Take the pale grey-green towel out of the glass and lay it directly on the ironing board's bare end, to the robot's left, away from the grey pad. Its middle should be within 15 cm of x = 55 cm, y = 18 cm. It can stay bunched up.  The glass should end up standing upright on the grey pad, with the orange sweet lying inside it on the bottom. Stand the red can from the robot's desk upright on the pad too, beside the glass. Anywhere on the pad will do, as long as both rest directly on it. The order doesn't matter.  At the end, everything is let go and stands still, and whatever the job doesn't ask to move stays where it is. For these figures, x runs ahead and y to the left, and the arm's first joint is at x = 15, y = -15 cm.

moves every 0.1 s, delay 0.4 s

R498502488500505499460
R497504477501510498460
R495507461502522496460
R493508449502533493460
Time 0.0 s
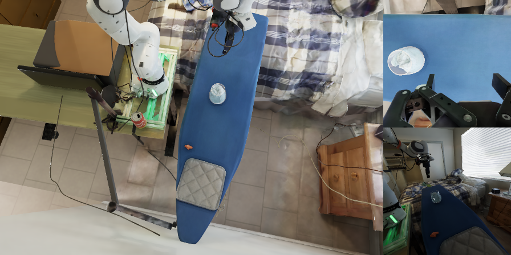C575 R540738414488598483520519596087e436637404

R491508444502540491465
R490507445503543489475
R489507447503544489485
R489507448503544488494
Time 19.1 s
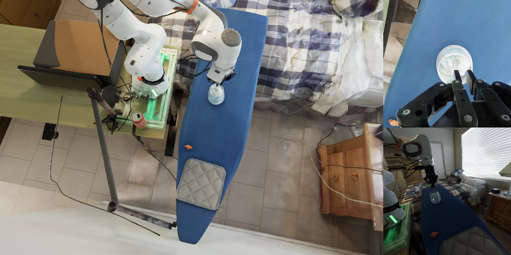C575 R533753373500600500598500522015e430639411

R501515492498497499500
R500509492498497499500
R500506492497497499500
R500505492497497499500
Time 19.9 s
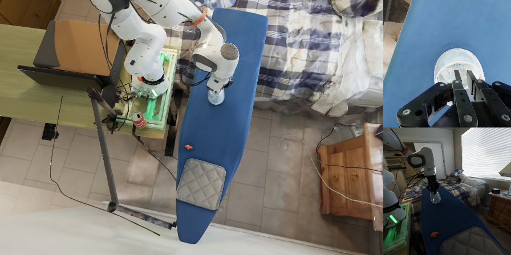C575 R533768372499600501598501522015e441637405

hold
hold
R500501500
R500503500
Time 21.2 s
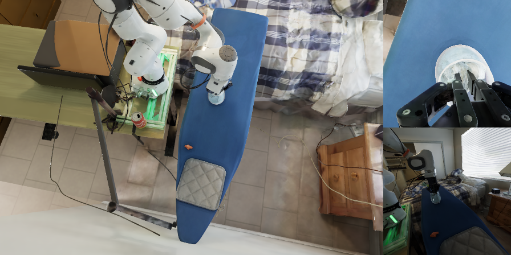C575 R533771370500600498597501524015e444636405

hold
R500500500500500500485
R500500500500500500485
R500500500500500500488
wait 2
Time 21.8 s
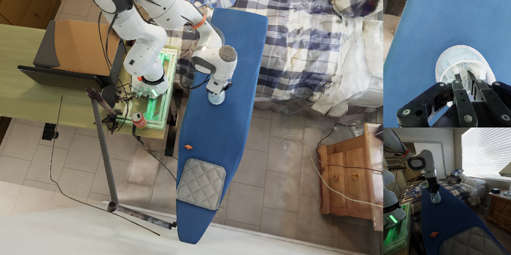C575 R533772370500600498597501524012e444636405

hold
R500497500
R500494500
R500491500
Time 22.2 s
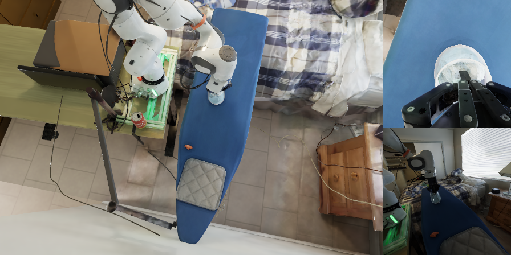C575 R533772370500600498597501524001e444636405

R500489500
R500489500
R500489500
R499490500
R499491501
R499492501
R499494501
R499497501
hold
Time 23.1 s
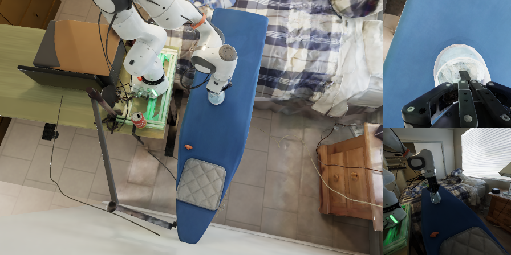C575 R534770370500600498597500524001e443637405

hold
hold
hold
hold
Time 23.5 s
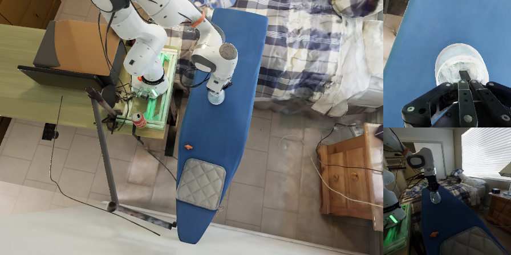C575 R533768370500600498597501524001e441637406

hold
R501502501
R501502501
R501502501
R501502501
R501502501
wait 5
R502499500
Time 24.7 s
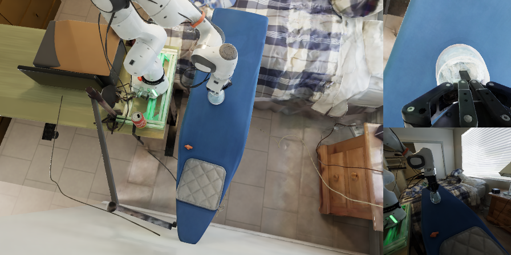C575 R533769370499600498597501525001e441637406

R500493501
R498488503
R496482504
R493477506
R493473505
R493472505
R494478504
R494485503
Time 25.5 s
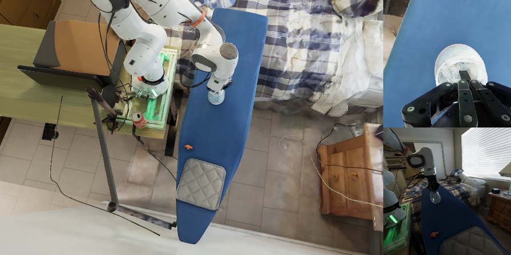C575 R533767370499600498597501525001e440637407

R494491503
R494495503
R495496503
R495496503
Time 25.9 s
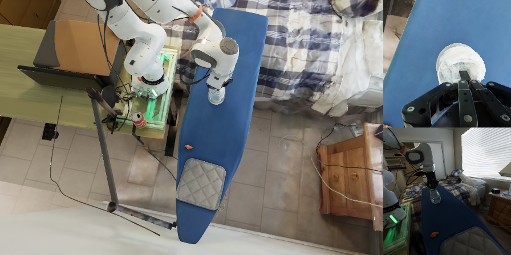C575 R533761371500600498597500525001e435638409

R496496503
R497497502
R498498501
R498500501
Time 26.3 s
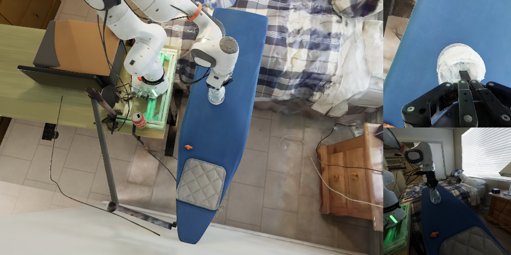C575 R532761371500600498597501525001e434638409

R498501501
R498502500
R498502500
R499502500
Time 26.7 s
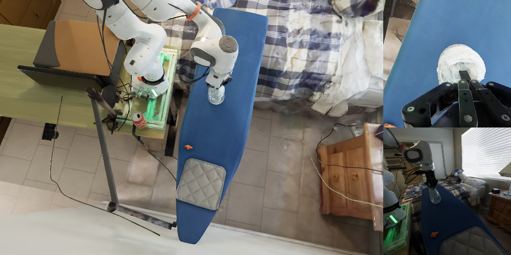C575 R532759371500600498597501524001e433639410

hold
hold
hold
hold
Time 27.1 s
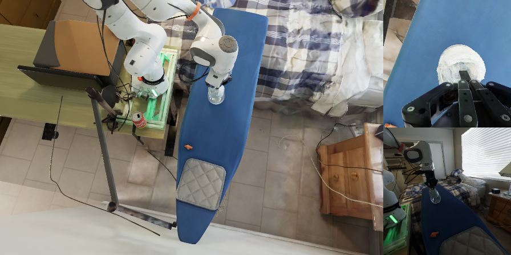C575 R532760371500600498597501524001e433639410

R503493498
R505485496
R505477496
R504470497
R503465497
R503462497
R505451503
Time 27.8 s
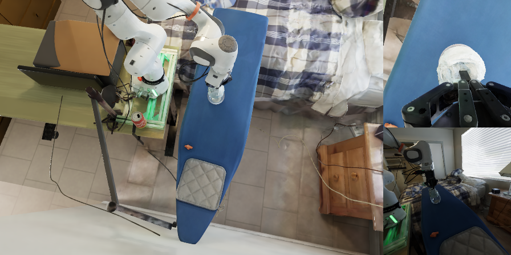C575 R532759371500600498597500525001e432639411

R507442510
R517454534
R524472557
R529497573
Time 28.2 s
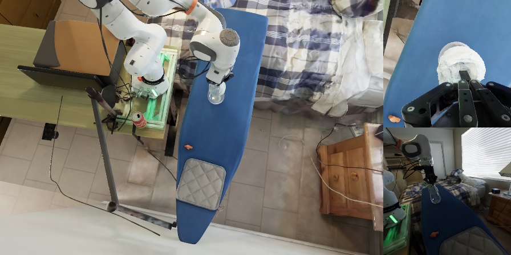C575 R532748372500600498597500525001e427641413

R531514579500502502499
R533522579500503503499
R537526577500503502499
R541528577501503502499
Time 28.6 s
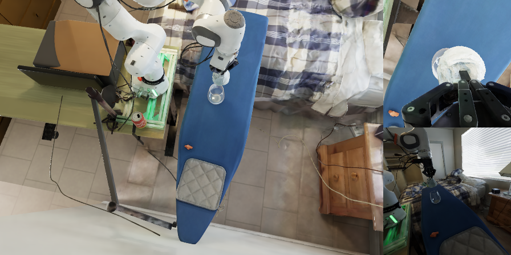C575 R536738382502600499596498526001e423642415

R543530579502503501499
R543533580503503502499
R543537581503503502499
R541546577503503502499
